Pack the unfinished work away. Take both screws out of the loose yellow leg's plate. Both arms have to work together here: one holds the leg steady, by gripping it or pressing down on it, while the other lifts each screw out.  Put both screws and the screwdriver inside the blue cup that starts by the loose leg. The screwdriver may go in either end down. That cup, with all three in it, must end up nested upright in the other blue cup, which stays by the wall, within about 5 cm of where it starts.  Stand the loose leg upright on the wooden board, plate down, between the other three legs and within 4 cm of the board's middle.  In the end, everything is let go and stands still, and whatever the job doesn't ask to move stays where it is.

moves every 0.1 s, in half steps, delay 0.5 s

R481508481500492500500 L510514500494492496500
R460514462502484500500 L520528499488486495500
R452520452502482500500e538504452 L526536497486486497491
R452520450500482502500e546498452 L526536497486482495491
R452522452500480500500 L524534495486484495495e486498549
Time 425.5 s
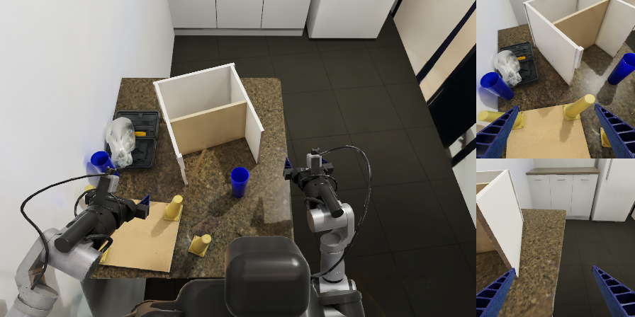C560 R561747396483530594599501517104e582766282 L429713345519558580597501476103e393685232

R452520452502480500488 L524534495486484495482e486502553
R452520450502482500488 L524534497486482493482
R452520450500482502493 L524536495486484495491
R471512469500488502500e523494477 L514522495492492498500
R471514469500488500491e525492477 L512522493492490498490
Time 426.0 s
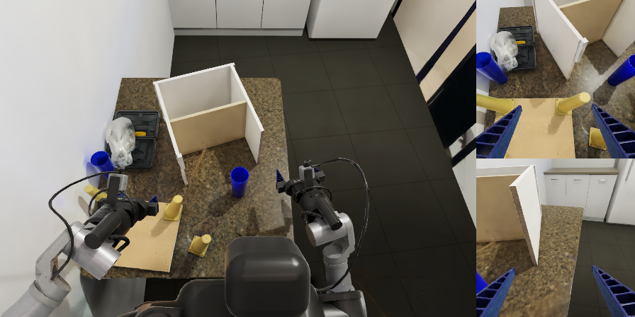C560 R549751385468528590594502533104e587767273 L434722345510566574599493492095e392681240

R456518456502482500492 L514530493488482495490
R450520450500482500500 L520536491484482495495
R452522450500482500491 L518536491484480495482
R450518448502480502491 L518536491486480493482
R456520452500482502495 L516534489486482493491
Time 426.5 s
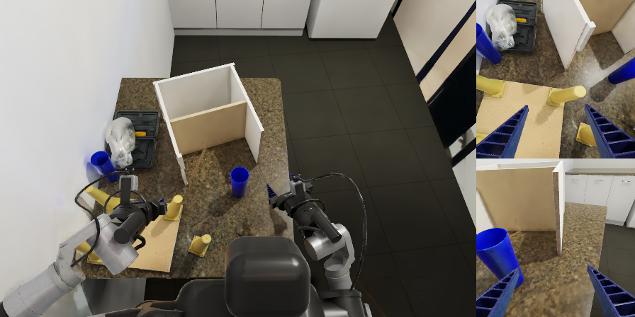C560 R539755374455527585589502546089e591766263 L439729344504573568599488508073e391679252

R454520454500482500491 L515540487484480495481
R452520452500480500491 L519544487484478493482
R456518454500482502495 L518538489486482495491
R458520456500484502495 L517540487486482495481
R452522452500482500500 L523546487484478493481
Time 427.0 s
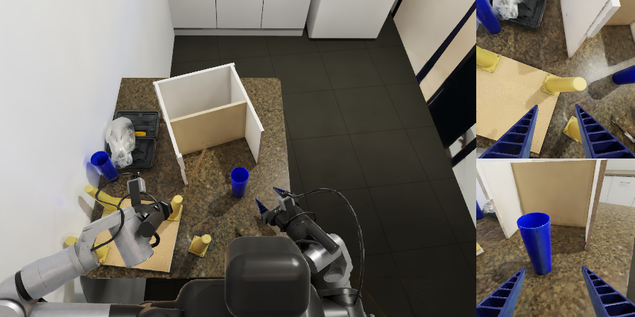C560 R526760362441525577580502561077e594765255 L443739341498582557595484528051e392677266

R458520458500484500500 L520540489484482495490
R460518458500484502500 L522540489484482495500e522492541
R454520452500482502500 L525548487482476491500e526494547
R462518460500484500500 L522540491486482493500
R462518460500484500500 L524542493486482493500
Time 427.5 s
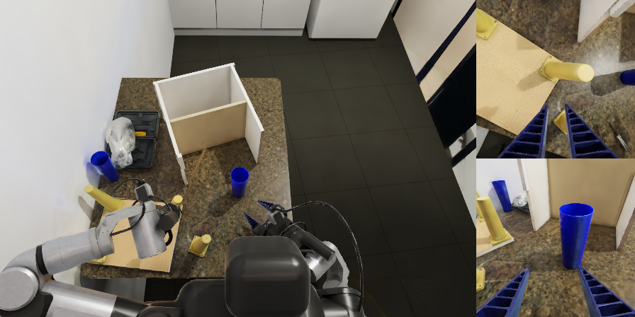C560 R515764351430524567570502572066e597763250 L448749338494589545587483546020e395676278

R456518454502482500500 L530548491482478493500
R462516462500486502500 L524538491484482495500
R462516462500486502500 L522538495486480493500
R458518456502484500500 L526546495484476491500
R466514463500486500500 L520538495486482495500
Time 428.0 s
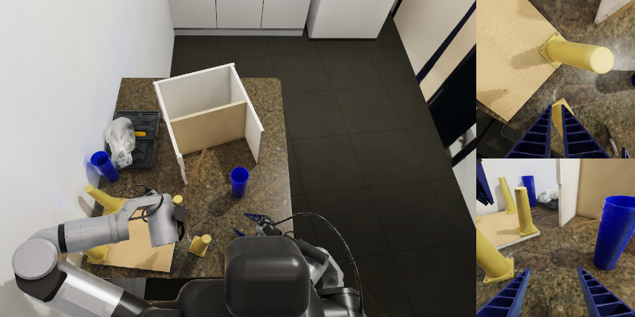C560 R504768340421523556558501581065e600761249 L455760335493595531576485563015e400676290

R473510469500488500500 L516530497488486497500
R473510473502490500500 L518528497488484495500
R475510473500492502500 L514526497488486495500
R479508479500492502500 L510520500490488496500
R487504487 L506514500494492498500
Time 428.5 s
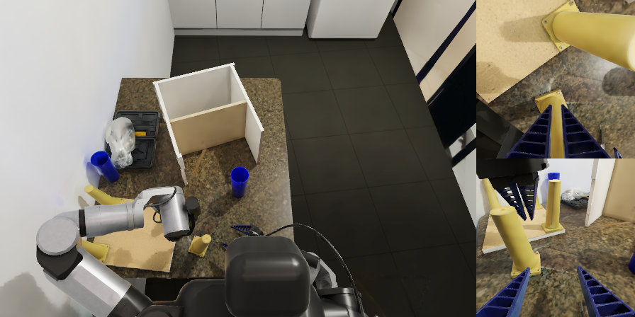C560 R494772330413522545546501589065e601761250 L462770333495599516561491578015e406680300

R490504490 L506510500496494498500
R489504488500496500500 L506510500496494498500
R489504486 L506510500496494498500
R492504492500496500500 L504510498496494498500
R492502492 L504510498496496498500
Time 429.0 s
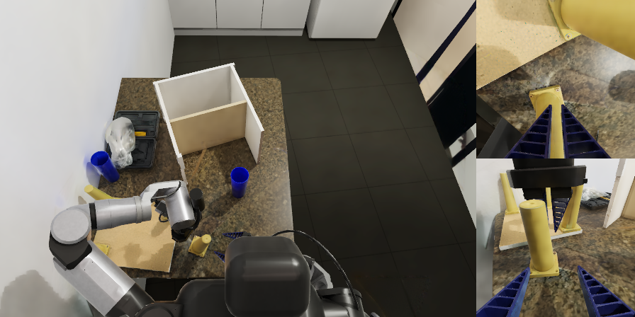C560 R488774323410521538539500592065e601761252 L465777333498600505551496586015e409683305

R492502492 L504510498496496498500
R492504490500496500500 L504508500496496498500
R494504492 L504506500
hold
hold
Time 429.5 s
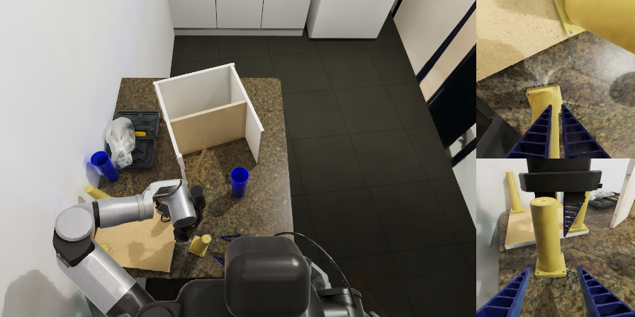C560 R486775321409521535536500593065e601761253 L467779333500600502547498588015e410685306

hold
hold
R484502505500500500490 L498508500500498500500
R470506511500500500490 L498516500
R457508514500500500495 L498524500500498500500
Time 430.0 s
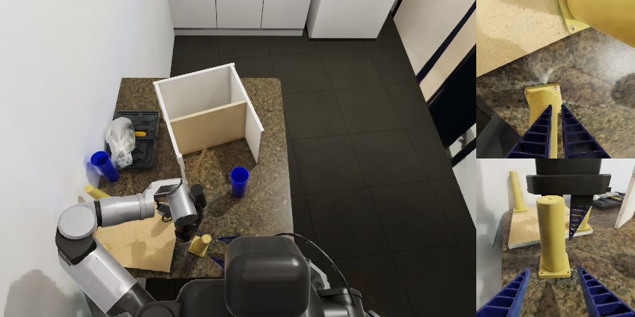C560 R485776320408521534535500594065e599762254 L468780333500600500546500589015e411686307

R449512518 L498526500
R451510516 L498526500
R459510514 L498526500500498502500
R476506507 L498524500
R492502502 L500520500
R500502500498500500471 L500516500
R500500500500500500471 L500512500
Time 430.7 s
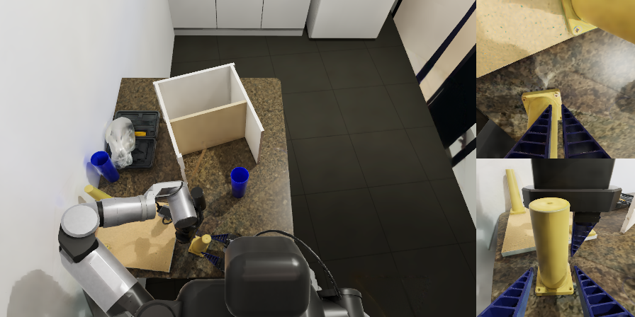C560 R474778324408521534535500594056e590767256 L467786333501600500545499589015e411688308

R500500500500500500484 L498510500
R500500500500500500487 L498508500
R500502500500500500487 L498504500
R500504500500500500487 L498504500
R500504500 L498504500500500500485
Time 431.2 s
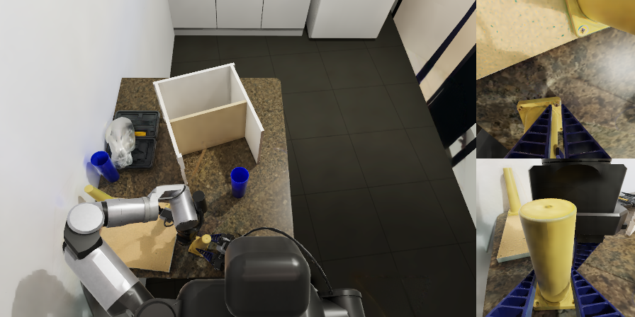C560 R471779325408521534535500594041e586768258 L467790333500600500544500590015e412690309

R500504500 L500504500500500500485
R500504500 L498502498
R500504498
R500504498 L498502498
R500504498 L498502498
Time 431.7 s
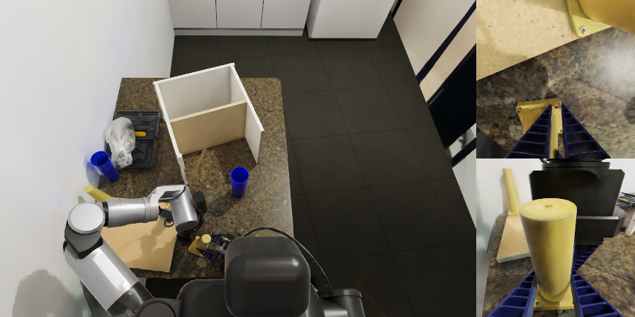C560 R471779325408520534535500594041e586768258 L467791333500600501544499590005e412691309

R500504498 L498502498
R500504498 L498498498
R500504498 L498492498
R502504500 L498482498
R502504500 L500472500
R502504500 L500468500
R502504500 L500470502
L500474502
L500482500
L500484500
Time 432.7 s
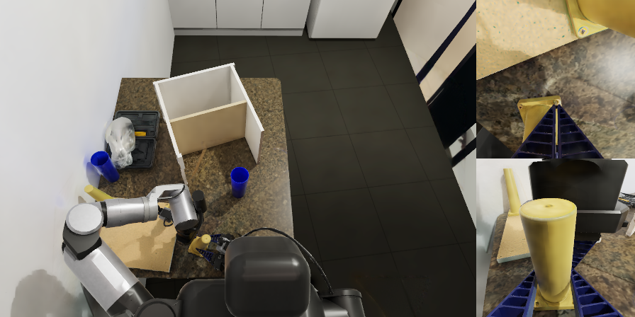C560 R471779325408520534535500594041e586768258 L467788332500600500543500590005e411689309

L500486500
Re508498508 L502486502
Re508498508 L500488500
L500488500
L500488500
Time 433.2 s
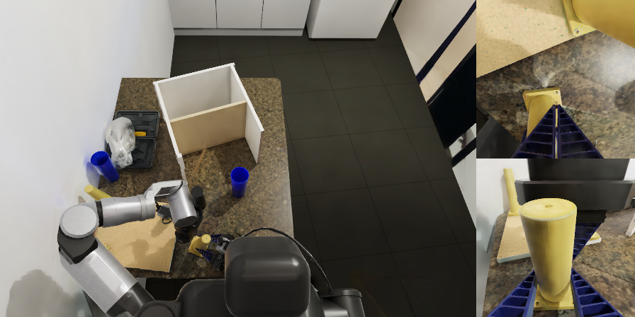C560 R471779325408520534535500594041e586768258 L467782332500600500543500590005e411687307

L500488500
L500494500
hold
hold
hold
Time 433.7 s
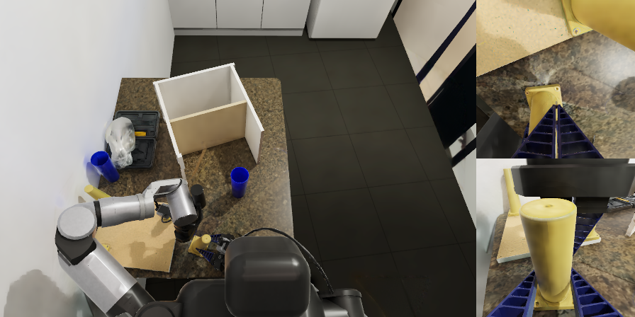C560 R471779325408520534535500594041e587768259 L467780333500600500544500590005e410685307

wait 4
R500504500500500500515 L498490504500492494496
R500504500500500500515 L498480506501484488496
R526494497500500500510 L498472510503476482496
R550482494 L500468510503472480496
R562484507500506500500 L503470512503472480496
R565484517500508500500 L507472512503476480496
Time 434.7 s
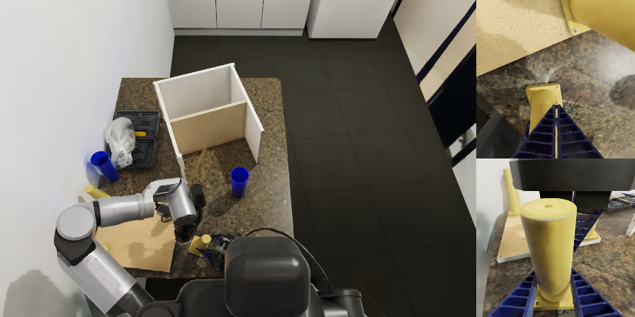C560 R471779324408521534535500594045e589767259 L467778333501600500542499591005e409685305

R553484518500506502500 L506478510501480486496
R545488532502508502517 L506480508501480488496
R546488546502512502517 L508478510501480484496
R550490554502514500509 L511478512501480484496
R529492533500508500500 L506488508502488492496
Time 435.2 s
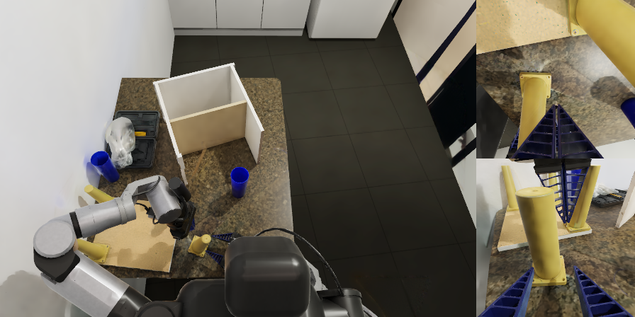C560 R483778325409522536537501593054e597764257 L467770336518598506519491598005e402683296

R524492537500508502516 L506486506502488492496
R532490553500510502516 L508480510501482486496
R539488564500514500509 L509478512501480484496
R524488543502510502500 L504486506502486490496
R524488541502508502509 L504486506502486490496
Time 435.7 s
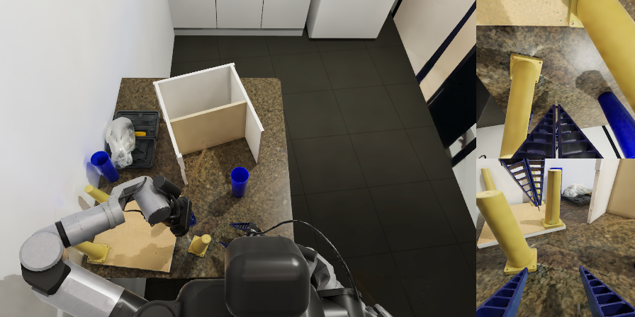C560 R495777334413522544545500589071e604759258 L469765338528596510503488599005e398682290

R534490555500510500509 L506480510501482488496
R539488564502512500505 L509478512501480486496
R524492541502508502500 L506484508502488490496
R526490541500508502500 L504486506502488490496
R530490547500508500500 L506482508501484488496
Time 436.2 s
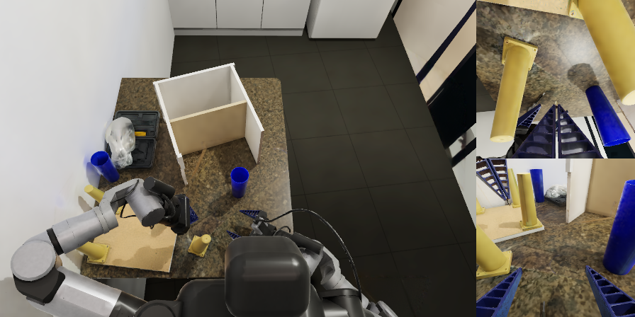C560 R502776346417522551552501585090e605759261 L471760340536592517487487598005e396681285

R528488547502508500500 L504484506501486488496
R522492537502506502500 L504486506500488490496
R513492523 L502494504500492496496
R511492520500504500500 L502494504502494496496
R509490520 L502492504500494494496
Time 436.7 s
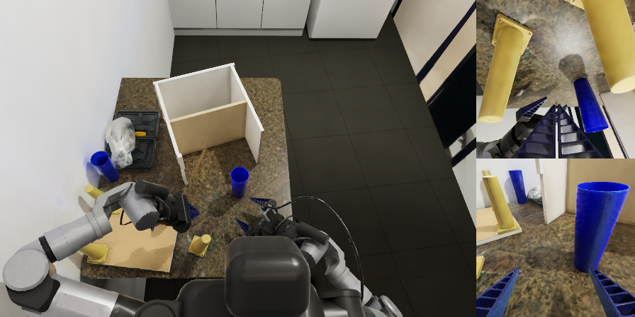C560 R511775359422523558559501580095e607758265 L473755343543587524471488595005e394681281

R507490520502504502500 L502494504500494496496
R507492518 L502494504500494496496
R505492514 L502494502500494496496
R505492512 L502494504500494496496
R505492512502502500500 L502496504
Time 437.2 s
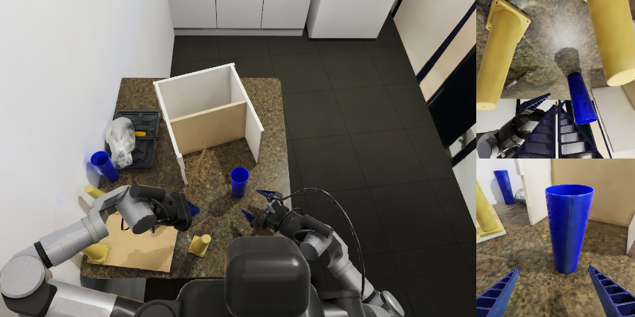C560 R515774365424524561562501578095e607757268 L473753344546585528464489593005e393680278

R505492512 L500496504502498498496
R502490510500502502500 L500496504502496498496
R502492508
R500494504
R498494502
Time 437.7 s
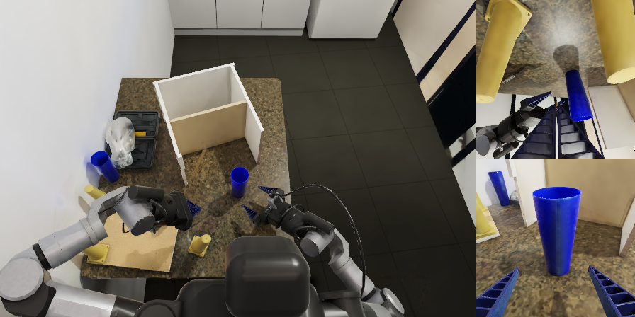C560 R517774368425524562564500577095e608756270 L474752344547583529460490591005e393680277

R496494502
R496494502
R498492502
R498494500
R498496500
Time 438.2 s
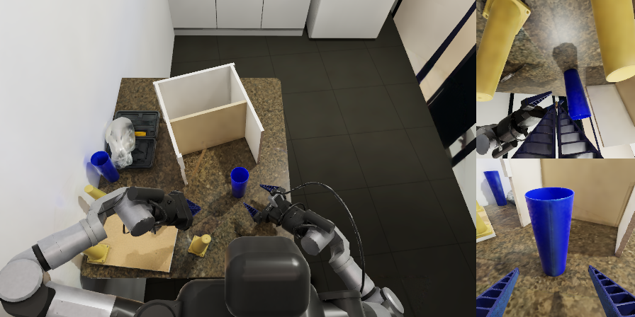C560 R518774370426524563565501576095e607756271 L474751345547583531459490590005e393680276

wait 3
R488502509 L502494502500494496496
R477504517 L504486506502490492496
R467510523 L506486506502490490496
R463512528 L506486506502488490496
R463514528 L502494502500492496496
R463516528
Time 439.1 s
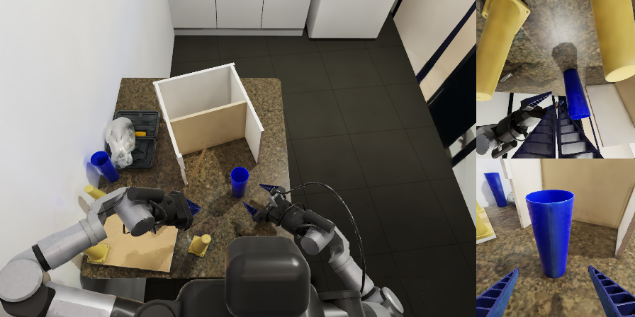C560 R517773371426523563565500576095e606757272 L474751345547582532456491589005e393680276

R469514523
R475512519
R488508511
R496504502
R500504500500500500460
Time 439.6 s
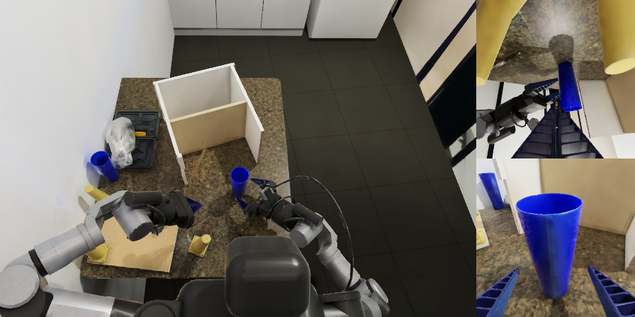C560 R508775378426522563565500576095e598760278 L475748346550579536449493586005e392680274

R500504500500500500460
R500504498500500500465
R500502498500500500484
R500502498500500500488
R500502498500500500488
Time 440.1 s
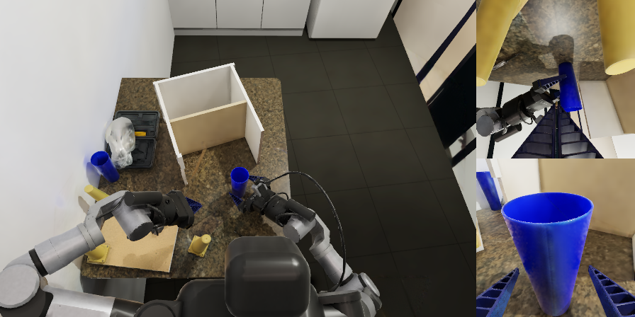C560 R505776380426522563565500576081e595761281 L475748346549579536449493586005e392680274

R500502498500500500488
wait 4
R498492500502500498490
R498482498504500496490
R496474498510498492490
R492468500517496487490
R488468499523494481490
R484472495527494477490
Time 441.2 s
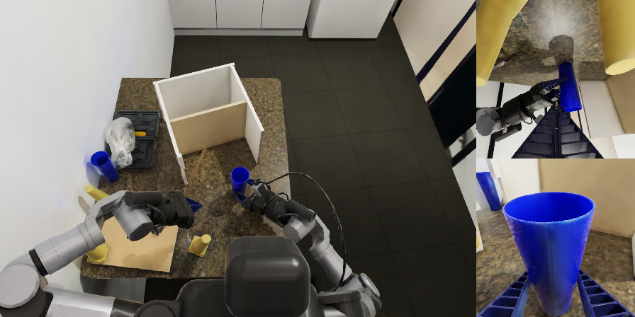C560 R504776380426523563565499576058e594761281 L475748346549579536449493586005e392680274

R482476493529494477490
R482478493529492477490
R482482493529492475490
R484482495529494475490
R482482493527494477490
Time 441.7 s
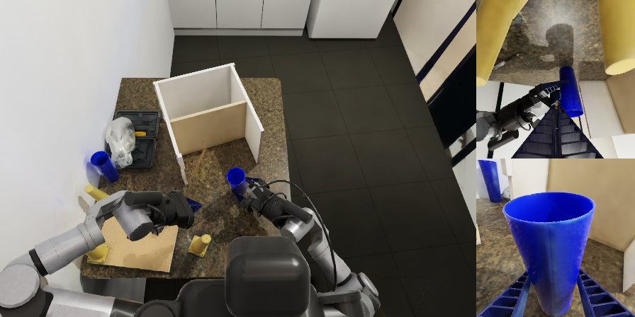C560 R503771379427524564561481577058e594762282 L475748346549579536449493586005e392680274

R482482493529492477490
R482482493529492475490 L502502504
R484482493529494475490 L506506506
R482480493529492477490 L506508510
R482484493525492479490 L506510510
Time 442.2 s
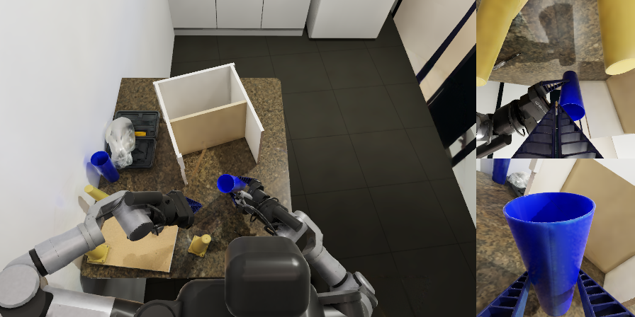C560 R499768377429525566546445569058e591762282 L475748346549579536449493586005e392680274

R490488498517496485490 L504508508
R492488498514496489490 L504506506
R492486496515496487490 L502506506
R492488496517496485490 L502508508
R494490498512498491490 L502506506
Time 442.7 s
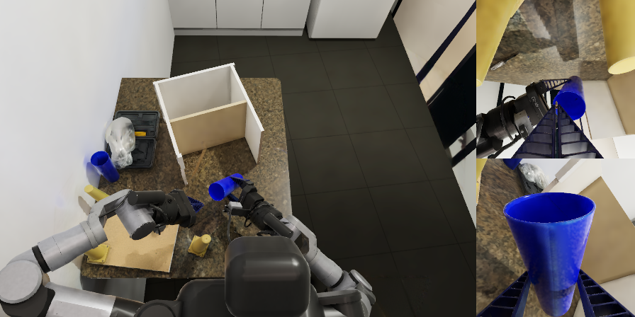C560 R495765375430524568528422556058e590763283 L476749347549579536450492586005e393680276

R494490498512498491490 L502506504
R492488498515496487490 L502506506
R490490498512496491490 L502506506
R496492500506498496490 L500504504
R500494502
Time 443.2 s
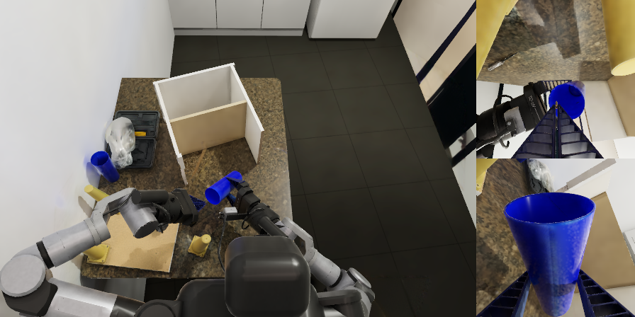C560 R493764374431523569515412545058e590762284 L478751349549579536450492586005e394680279

R500494502
R500494502
R500494502
R500494502
R502496502
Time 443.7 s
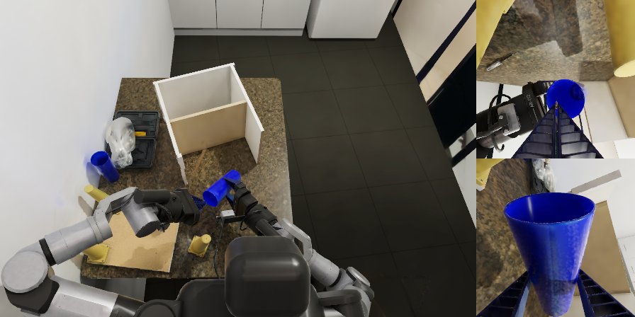C560 R491763374432523569508408539058e590762285 L479751350550579536450492586005e394681280

hold
hold
hold
hold
L504506506
L511510514
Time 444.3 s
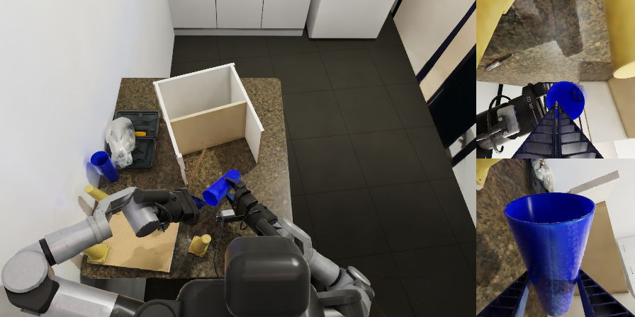C560 R491762374431523569508408538058e590762285 L478752350549579536449493586005e394681280

L517516519
L517518523
L517520523
L517520525
L515516521
L513512517
L508508510
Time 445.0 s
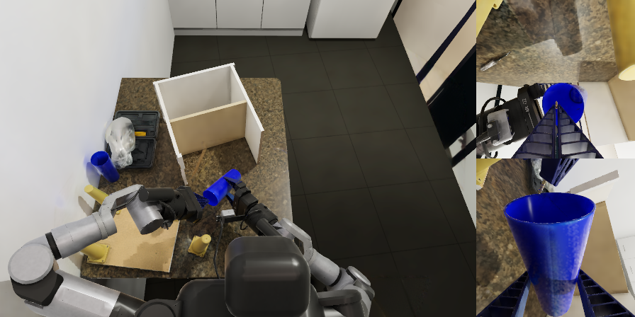C560 R491762374431523569508408538058e590762285 L481755354550579536449492586005e396682285

L502502504
R496500498 L500498502502500500514
R496500498 L500498502502500500510
R498500496 L500496502500500500506
R498500496 L500496504
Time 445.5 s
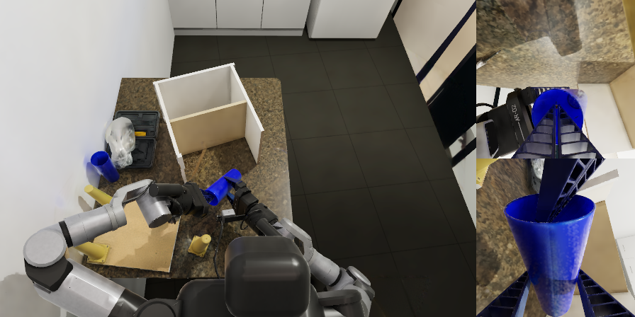C560 R492762374432523569508408538058e590762285 L485759358549579536449493586005e399684292

L500496504
L502496502
L491484484
L479474469
L470476451500504502500
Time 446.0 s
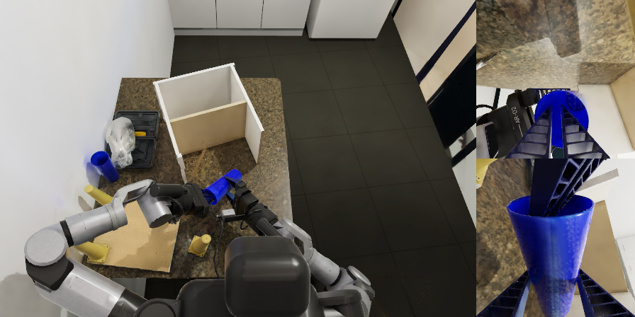C560 R492762374432523569508408538058e590762285 L484759358549579536449493586014e398684291

R502502502 L467482439498506506500
L482490463
R502504506494504508490e500500502 L486504465494506508500
R502504508487506515490e494504498 L478512449493510514500
R500510506483508519490 L478520451493512516500
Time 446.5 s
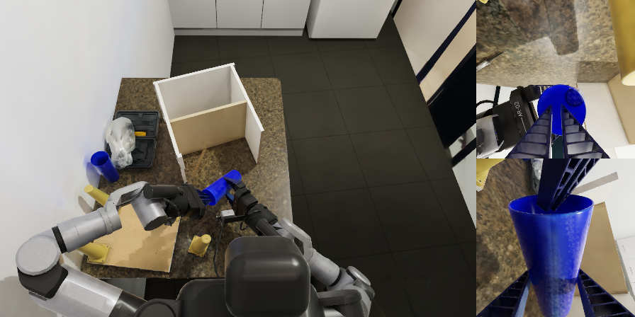C560 R491762374431523569508408538058e590762285 L480755353549579536450492586014e396682286

R502510510479512523490 L484528457491512516500
R502514510475512525490 L486530465491510516500
R502514510475512527490 L489526468493510514500
R504516510475512527490 L489522474493510512500
R502516510475512527490e484506491 L487522477495510512500
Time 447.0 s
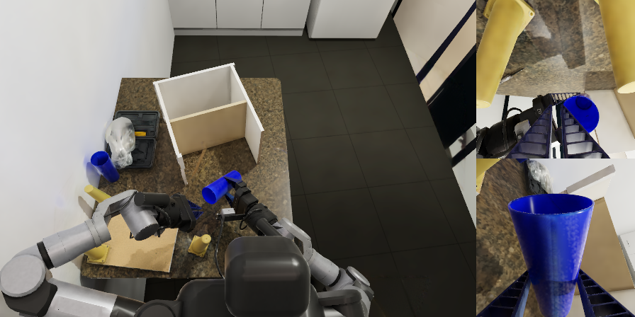C560 R491763375432521570519413545058e588763284 L474756342543585530456491590014e394680279

R503512512475512527490e486504495 L489518480495508512500
R502512510475510527490 L489518478495508512500
R502510510475510527490 L489516482494506510500
R502510510475512527490 L489516480494506508500
R502508510475512527490 L491514482496506508500
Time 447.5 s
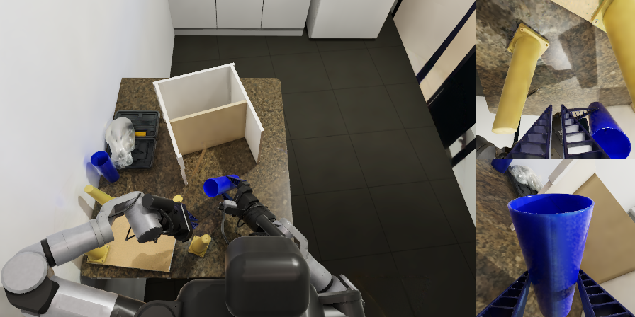C560 R491766377434521572544433560058e581767279 L470762335534592521465492593014e394680280

R502508510473512527490e496500506 L491514482494506510500
R505510512473512527490e502496510 L491514482494506508500
R500510510477508525490 L491512486496506506500
R500516510479508525490 L489514484496506508500
R502518510481510521490 L491514482496504508500
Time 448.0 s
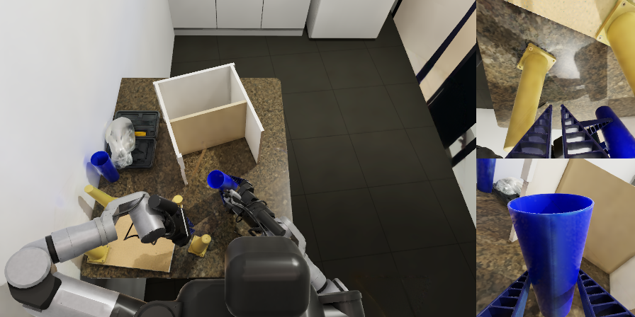C560 R491768379436521574564462567058e577768278 L467766331527595516471492595014e395681283

R502524506485508515490e508498504 L493512484496504508500
R502524504488504511490e521494511 L493512486494506506500
R500524502 L495512486496504506500
R500520500 L493512486496504506500
R500514498 L495512484496506506500
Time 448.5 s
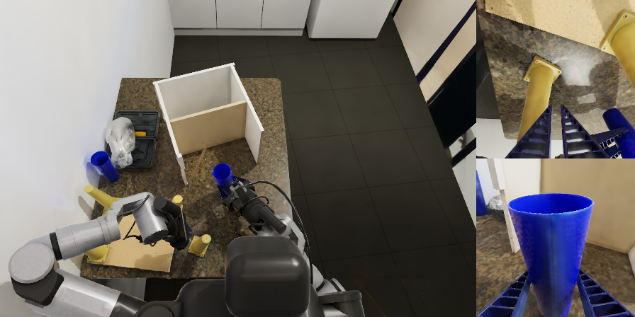C560 R492771382437522575575491566058e575768278 L465769329521597512475493597014e396681285

R500508498 L495510486496504506500
R500508498500500500528e519494513 L495510486496504506500
R502508500500500500528e523492515 L497510488496504506500
R506502494500500498519 L498512490496504506500
R509496488 L498510490496504506500
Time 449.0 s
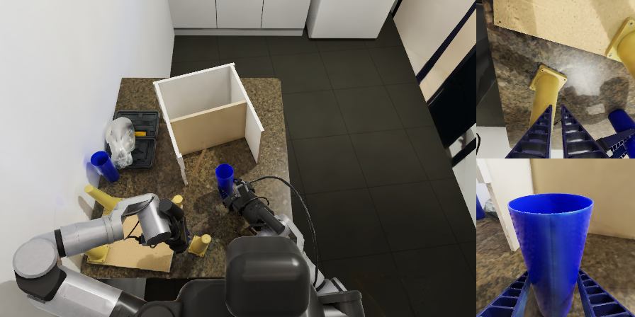C560 R492776382438522575577500564058e576768278 L464771326516598509480494598014e397681287

R519492473500498500500 L496510490496502506500
R530492461e549494480 L498510492496504506500
R524494443500494500500 L498510492496504506500
R513496431500488500500 L498508494498502506500
R508498446500490500500 L498506494
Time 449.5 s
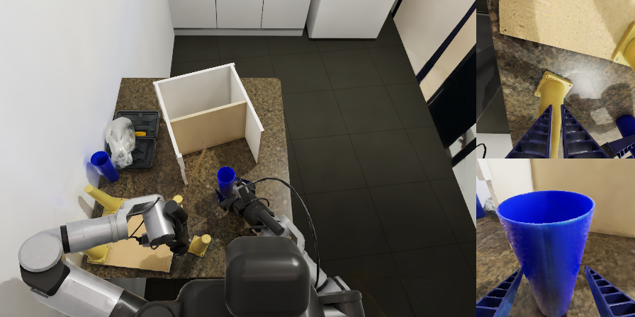C560 R492776381438522575577501564084e580767278 L463774324511599506483496599014e398682290

R500500446500488500494 L500506492498502502500
R491502432500484502494 L498508492498504504500
R491506432498484500500 L498508492
R487508432498482500491 L500506492496502504500
R485504429500480502491 L500506492
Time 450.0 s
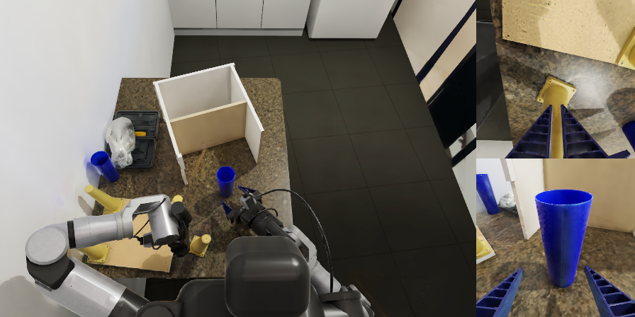C560 R498774368434522571573500568084e590766271 L463776323507600504485497599014e400682293

R487508429498480500495 L498506494498502504500
R485508429498480500493 L498508494
R483506427500480500493 L500508492496502504500
R485508429498480500500 L500506492
R485506433498482500500 L498506494498502502500
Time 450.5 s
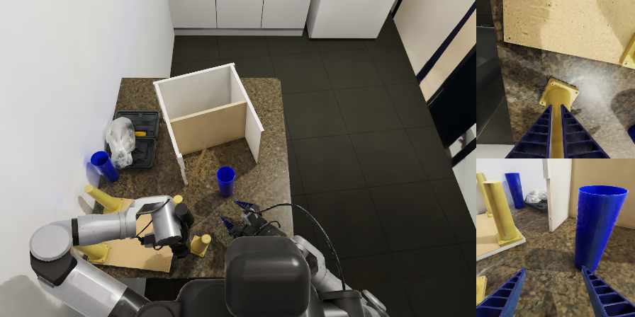C560 R495774351423521560562500579072e600762268 L463777322505600503487498599014e401683295

R483504443500484500500 L498506494
R484504451498486500500 L498506492498502504500
R490506460498490500500 L500504494
R495504476498494500500 L500502496
R495506480498494500500 L498502496
